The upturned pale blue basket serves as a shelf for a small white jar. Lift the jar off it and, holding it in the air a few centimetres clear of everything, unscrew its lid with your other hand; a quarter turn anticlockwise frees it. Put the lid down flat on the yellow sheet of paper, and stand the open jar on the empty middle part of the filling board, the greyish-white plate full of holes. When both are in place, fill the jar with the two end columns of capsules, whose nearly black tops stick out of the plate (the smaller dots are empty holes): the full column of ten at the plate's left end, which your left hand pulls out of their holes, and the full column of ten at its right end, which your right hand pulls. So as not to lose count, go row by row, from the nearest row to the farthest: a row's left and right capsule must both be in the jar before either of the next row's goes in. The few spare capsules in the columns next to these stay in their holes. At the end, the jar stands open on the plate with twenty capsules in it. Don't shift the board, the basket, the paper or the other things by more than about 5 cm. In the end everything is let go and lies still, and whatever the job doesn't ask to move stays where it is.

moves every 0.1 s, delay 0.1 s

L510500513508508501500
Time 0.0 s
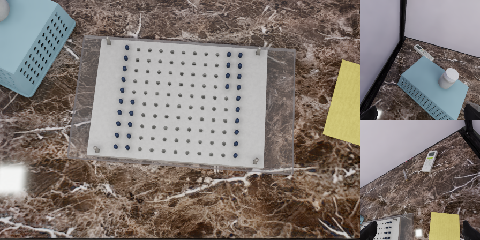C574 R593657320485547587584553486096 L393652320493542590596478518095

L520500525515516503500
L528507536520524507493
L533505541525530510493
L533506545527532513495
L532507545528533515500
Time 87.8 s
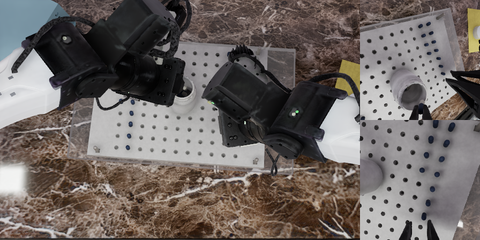C574 R521703309483593533598512517017 L498688318551585514582457463006

R502503500 L504489505500499496500
L503491503500500497500
L502495501
L501498500
hold
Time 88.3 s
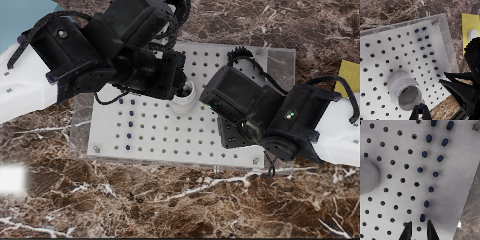C574 R521704309485593534598510516017 L499685319553584513581454463006

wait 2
R502506499499500498500 L500505500499500501500
R503512498498500496500 L500512500499500502500
R503517497497500495500 L500515500498500503500
R504519497497500495500 L500518501498500503500
R503512498498500496500 L500515501498500503500
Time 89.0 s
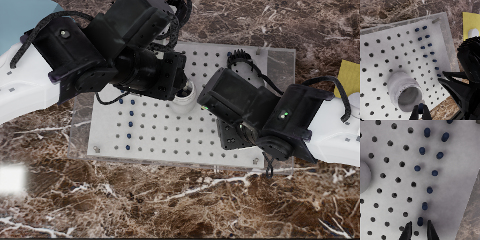C574 R522708309489594532599506516017 L499687319552584512582455464006

R502506499 L500510500
R501502499 L500506500500500501514
R501502499 L500503500500500501508
R501502499 L499497500501500499505
R501502499 L499491500502499498500
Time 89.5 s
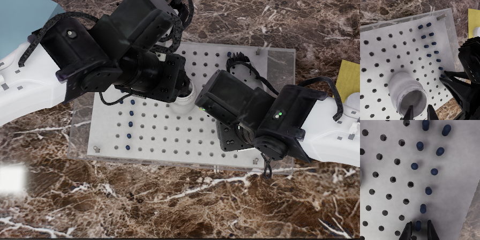C574 R522709309490594532599505516017 L499689319551585511582456464014

R501502499499500499488 L495484501504499498500
R501502499499500499488 L491477502507498498500
R500489499501500503493 L475484503512496504500
R499477499502500506500 L460492505516493510500
R494451500506499514500 L445503504519492516500
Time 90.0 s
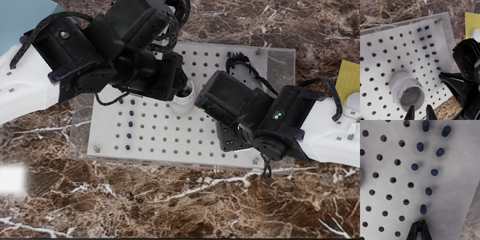C574 R522709309490594532599505516005 L497686319551585515583457464014

R488426501509498521500 L439508504521492519500
R479417502508495526506 L448511503518494518500
R471423502504492526500 L459510503515496516500
R462444503498487523500 L473520504510498515500
R455458504493483520500 L480534502505500515500
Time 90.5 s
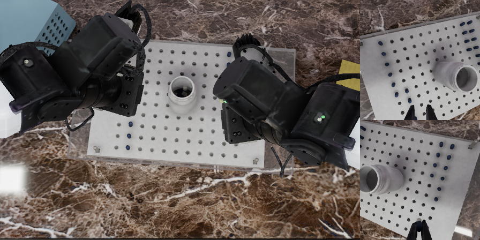C574 R516688309469587538595525520005 L478690319532589533592480466014

R455469509491482518500 L484538500502500515500
R456477514490482516500 L486540499500501514500
R463487515491483513500 L488532498500501512500
R468491514492485511500 L489522497501501509500
R477495511494488508500 L492515497502501507500
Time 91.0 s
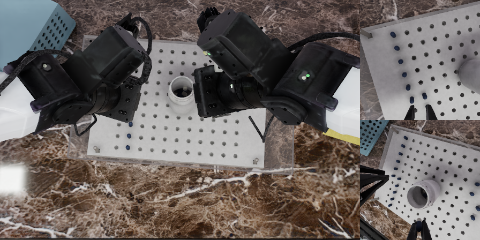C574 R503685316453585523587540527005 L475700320521592533594490467014

R482497509495490507500 L492514497501501507500
R489495506498492506500 L493515497501502507500
R492490504499494506500 L493514496501502506500
R493485504501495506500 L493511496501502506500
R493483504502496506500 L493509496501502505500
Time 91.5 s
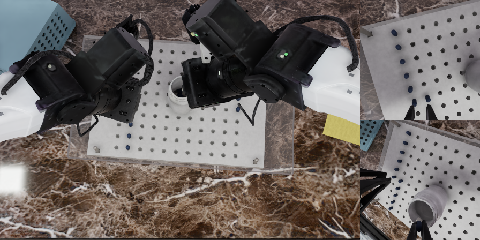C574 R501689317452587516586542529005 L475702320520593532594492467014

R493483504502496506500 L494509497501501505500
R493483505502496506500 L494509496501501505500
R493483505502496506500 L494508497501501504500
R494485504502497506500 L496507497501501503500
R497490503501498504500 L498503499
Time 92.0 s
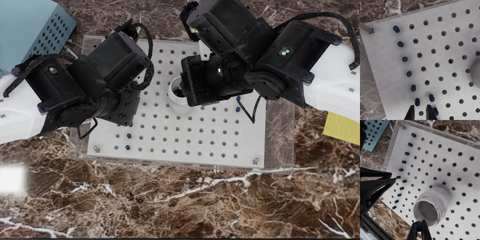C574 R499687318449585515584545531005 L473704319516593533594495466014

R498494501501498503500
R498494501
R498494501
R498495501
R499495501
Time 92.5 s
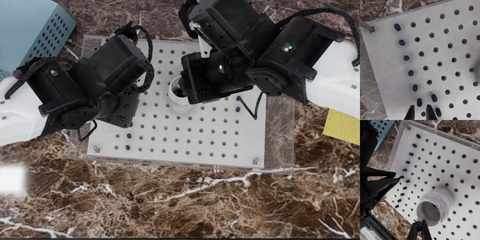C574 R499686318448584514583546532005 L473704320516593534594496466014

R499496501
R500496500
R501497500
R501497500
R501498500
